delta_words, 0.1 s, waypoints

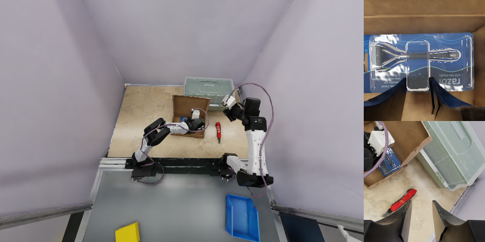R 290 667 426, -40 58 71, 63 -38 67, 36. L 98 954 472, 8 68 73, 99 1 -12, 39. Camera 978, 1 88 47, 100 -2 0

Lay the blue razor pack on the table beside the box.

R left 1 tipaway 0 open 1 L left 14 up 48 near 23 ccw 1 close 39
